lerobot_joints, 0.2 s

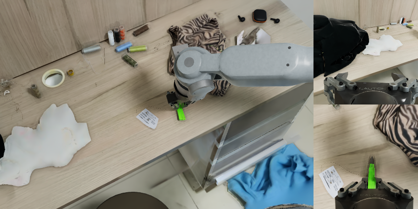R joints 37 44 -84 95 159 -20 61, 530 -219 19, 21 -5 -98, -26 -97 0, 15. L joints 138 -49 -111 -122 -58 29 47, 296 440 204, 74 -33 -59, -40 -92 2, 101. Camera 85 102 977, 44 -24 -87, -48 -88 0
{"right_j1.pos": 36.8, "right_j2.pos": 44.0, "right_j3.pos": -83.5, "right_j4.pos": 94.9, "right_j5.pos": 158.7, "right_j6.pos": -20.4, "right_j7.pos": 61.2, "right_grip.pos": 15, "left_j1.pos": 138.1, "left_j2.pos": -48.8, "left_j3.pos": -111.3, "left_j4.pos": -122.1, "left_j5.pos": -58.3, "left_j6.pos": 29.2, "left_j7.pos": 46.6, "left_grip.pos": 100}

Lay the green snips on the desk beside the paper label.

{"right_j1.pos": 35.8, "right_j2.pos": 44.0, "right_j3.pos": -82.5, "right_j4.pos": 94.7, "right_j5.pos": 158.1, "right_j6.pos": -20.4, "right_j7.pos": 61.5, "right_grip.pos": 9, "left_j1.pos": 138.1, "left_j2.pos": -48.8, "left_j3.pos": -111.3, "left_j4.pos": -122.1, "left_j5.pos": -58.3, "left_j6.pos": 29.2, "left_j7.pos": 46.6, "left_grip.pos": 100}
